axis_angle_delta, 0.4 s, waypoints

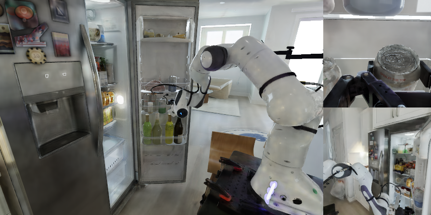R 711 -467 1008, 62 -79 0, -79 -62 2, 67. Camera 73 629 1342, 55 -78 -30, -81 -58 2

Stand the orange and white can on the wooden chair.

position: -1.6 1.8 2.2; rotation: -0.73 -0.68 0.09 21.6; gripper: 4.8
